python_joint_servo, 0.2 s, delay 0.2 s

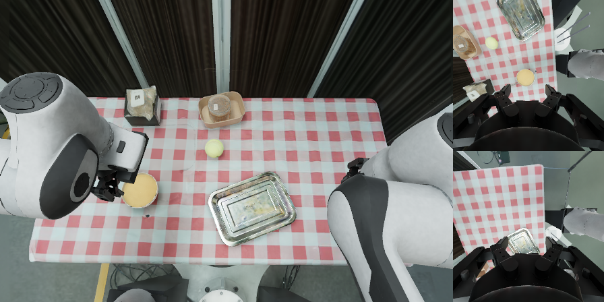R joints 0 -40 0 -155 0 113 44, 324 -252 300, -3 1 -100, -100 0 3, 85. L joints 0 -39 0 -154 1 114 49, 333 254 306, -1 2 -100, -100 8 1, 80. Camera 177 -2 897, 37 5 -93, 11 -99 -1
right.servo_j([-0.009, -0.697, -0.005, -2.698, 0.005, 1.974, 0.774])
right.gripper.move(0.085)
left.servo_j([-0.001, -0.687, 0.001, -2.681, 0.019, 1.989, 0.860])
left.gripper.move(0.080)

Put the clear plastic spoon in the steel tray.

left.servo_j([-0.017, -0.495, 0.098, -2.672, 0.082, 2.158, 1.154])
left.gripper.move(0.069)
